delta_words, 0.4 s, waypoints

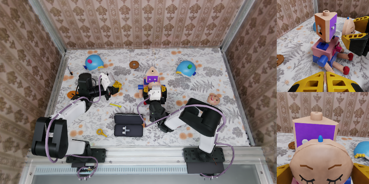R 67 808 482, 3 4 100, 100 -9 -3, 70. L -120 772 477, 87 27 42, 43 1 -90, 0. Camera 958, -2 87 49, 100 3 0

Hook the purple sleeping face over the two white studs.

R left 11 up 18 away 20 tipaway 3 ccw 1 tipleft 5 close 41 L right 0 tipaway 0
